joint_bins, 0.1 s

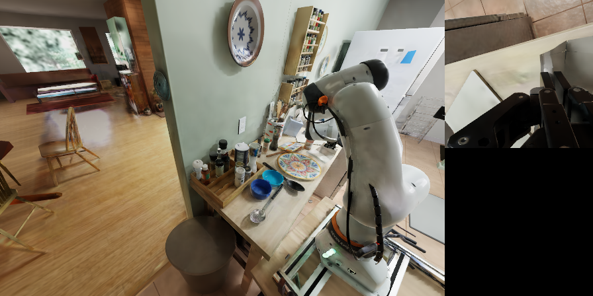R joints -8 38 -49 -125 24 173 -60, 592 292 84, 54 -9 -84, -83 13 -55, 8. Camera -512 37 645, 47 68 -56, 82 -57 1

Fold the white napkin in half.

145 133 118 119 130 139 136 0
